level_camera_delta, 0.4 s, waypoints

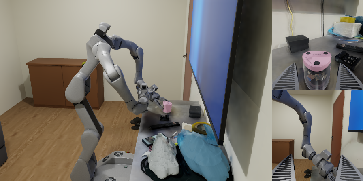R 78 637 1792, 10 0 99, 99 -3 -10, 119. L 255 834 1903, 65 33 -68, -73 0 -69, 108. Base. Camera 887, 0 34 94, 100 0 0

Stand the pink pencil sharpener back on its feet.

R500500500500500500501 L507504494500500500499 B500500500
